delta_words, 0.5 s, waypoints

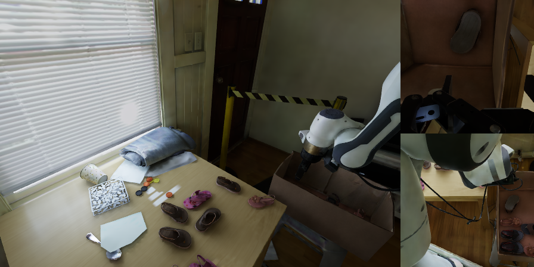R 485 608 673, 7 98 19, -66 19 -73, 88. Camera 754, 2 52 85, 100 -3 0

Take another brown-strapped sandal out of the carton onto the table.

R right 65 down 16 away 24 tipnear 13 cw 8 tipleft 8
